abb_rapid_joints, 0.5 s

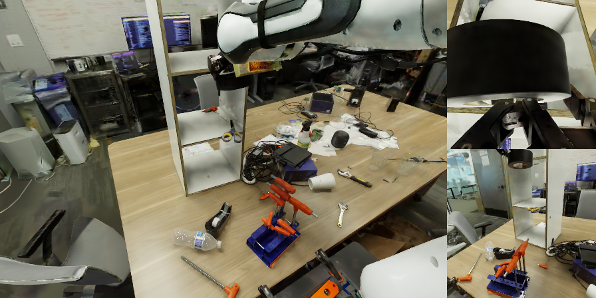R joints -20 -10 24 -116 9 148 -6, 662 68 618, 65 7 -76, -10 100 1, 32. Camera 28 368 832, 73 -36 -59, -44 -90 0
MoveAbsJ [-19.8,-10.3,24.0,-115.5,8.8,147.5,-5.9], vmax, fine, tool0;
g_MoveTo 31.6;

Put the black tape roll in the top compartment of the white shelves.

MoveAbsJ [-20.5,-2.8,25.2,-97.5,2.7,140.5,-2.1], vmax, fine, tool0;
g_MoveTo 0.0;
